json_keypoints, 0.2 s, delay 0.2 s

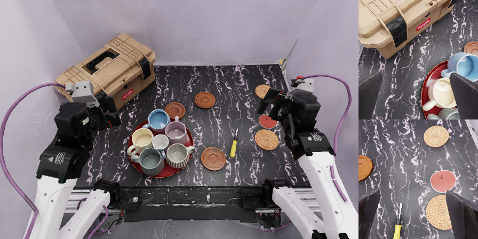R 292 -317 247, 91 -15 -38, -22 -96 -15, 91. L 235 300 304, 92 12 -36, 14 -99 4, 92. Camera -126 22 852, 51 2 -86, 0 -100 -3
{"right": {"points": [183.1, -298.3, 293.0, 304.8, -263.1, 255.5, 280.0, -369.9, 238.8]}, "left": {"points": [124.6, 286.1, 347.6, 243.4, 245.2, 306.1, 227.6, 355.6, 302.1]}}

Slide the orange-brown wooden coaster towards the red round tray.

{"right": {"points": [218.1, -273.7, 270.6, 335.9, -227.5, 232.4, 320.6, -336.0, 215.0]}}
